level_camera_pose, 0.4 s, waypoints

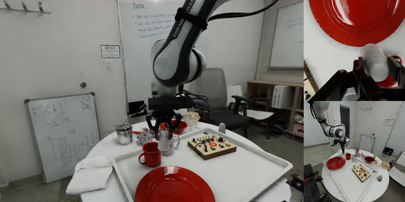R 34 273 510, -1 100 1, -100 -1 -6, 39. Camera 450, -1 25 97, 100 4 0
R509568378499600501400499494039

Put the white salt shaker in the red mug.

R501572390499600500400499493000
